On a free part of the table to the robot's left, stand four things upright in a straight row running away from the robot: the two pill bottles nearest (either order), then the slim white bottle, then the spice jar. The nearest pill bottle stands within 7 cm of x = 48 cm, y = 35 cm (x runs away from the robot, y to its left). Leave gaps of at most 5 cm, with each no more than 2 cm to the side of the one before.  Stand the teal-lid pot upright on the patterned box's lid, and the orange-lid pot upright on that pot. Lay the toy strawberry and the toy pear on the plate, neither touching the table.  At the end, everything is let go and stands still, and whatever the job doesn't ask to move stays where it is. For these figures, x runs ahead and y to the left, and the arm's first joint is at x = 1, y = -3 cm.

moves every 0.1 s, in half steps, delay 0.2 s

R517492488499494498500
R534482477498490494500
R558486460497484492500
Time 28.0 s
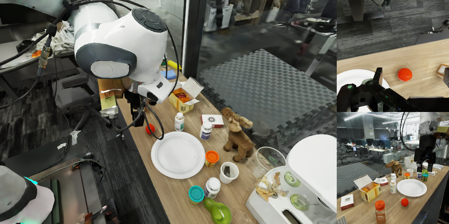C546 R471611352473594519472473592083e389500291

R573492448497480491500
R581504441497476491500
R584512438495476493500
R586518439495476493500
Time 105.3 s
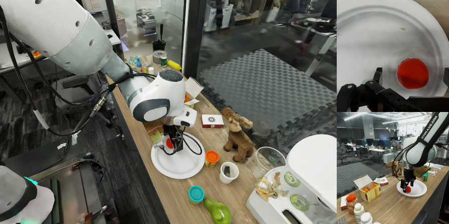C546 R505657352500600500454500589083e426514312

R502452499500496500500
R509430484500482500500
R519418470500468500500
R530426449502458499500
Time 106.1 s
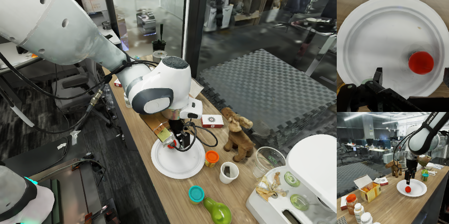C546 R509643343500600499436501577083e420509306

R558480426503446501500
R561482427503446501500
R563484426503446501500
R563486426503448501500
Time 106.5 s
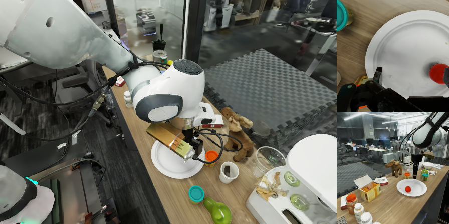C546 R515639330500600499419501558083e420509302

R565490427503448501500
R567494427503448501500
R570500428503446501500
R571506427504446501500
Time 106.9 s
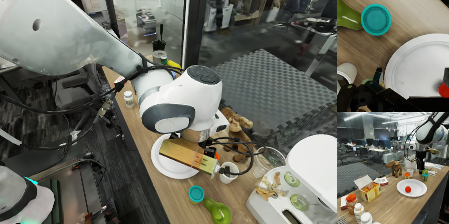C546 R521635317500600498407501536083e422509298

R573508427504446501500
R575512426504448501500
R575514426503448501500
R576520428505448502500
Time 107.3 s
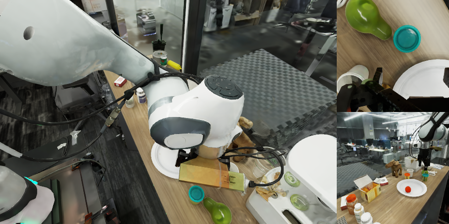C546 R528634305500600498401501512083e425510295

R573524433505450502500
R561524452505462502500
R557532464504466501500
R552534475504468501500
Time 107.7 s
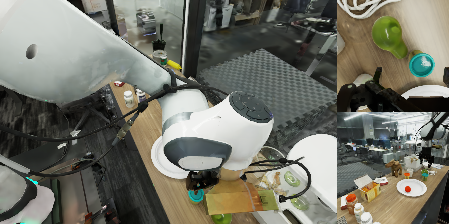C546 R535634292500600498401500489083e429513292

R549536478504470501500
R546534479504474501500
R541528485504480501500
R535530491504484501500
